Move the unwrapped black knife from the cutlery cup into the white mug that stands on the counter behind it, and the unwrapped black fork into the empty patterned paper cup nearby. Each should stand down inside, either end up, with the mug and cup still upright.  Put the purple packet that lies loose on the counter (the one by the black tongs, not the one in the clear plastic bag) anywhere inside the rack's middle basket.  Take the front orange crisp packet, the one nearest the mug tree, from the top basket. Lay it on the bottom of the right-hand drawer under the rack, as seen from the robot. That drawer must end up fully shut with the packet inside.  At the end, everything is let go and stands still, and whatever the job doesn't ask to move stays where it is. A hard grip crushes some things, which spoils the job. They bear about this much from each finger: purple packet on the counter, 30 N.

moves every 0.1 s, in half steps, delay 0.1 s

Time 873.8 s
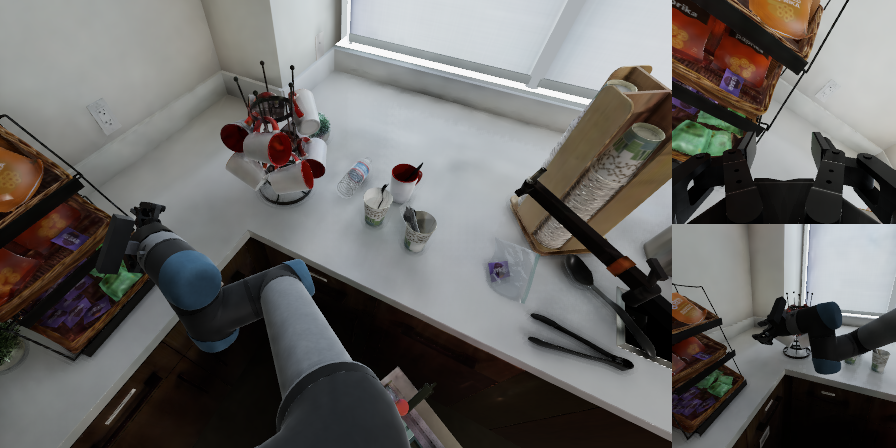C554 R396629343428534561534441573050

R510574519508490481500
R515606527512486473500
R521636530515482466500
R527662534518478458500
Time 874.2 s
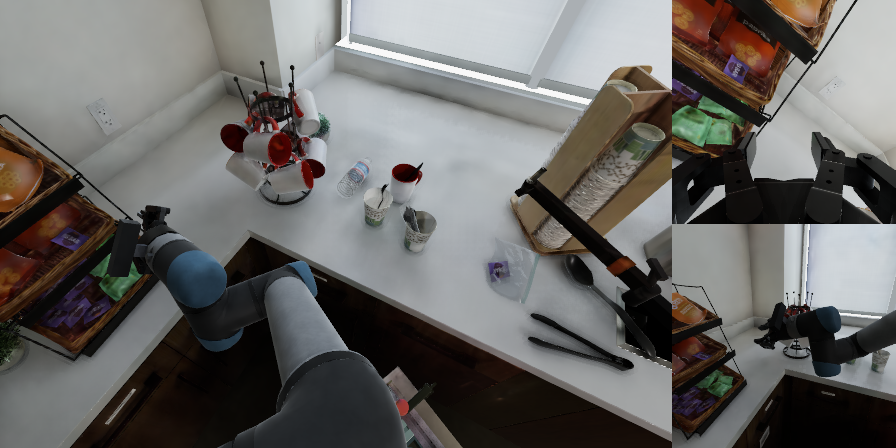C554 R398637345429538559525435572050

R535684533520474454500
R541700530521470450500
R548714524521464450500
R552722517521462450500
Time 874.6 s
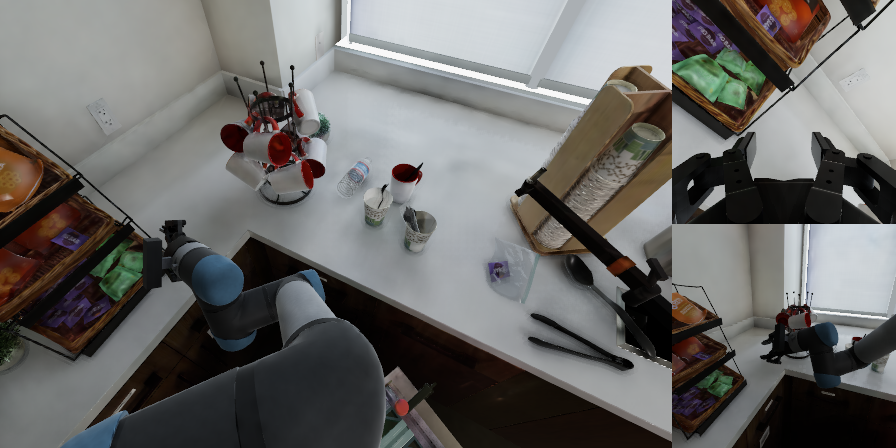C554 R402659349431546556504426567050

R557726507521458450500
R560724498522456452500
R561720488522454454500
R562710480522454456500
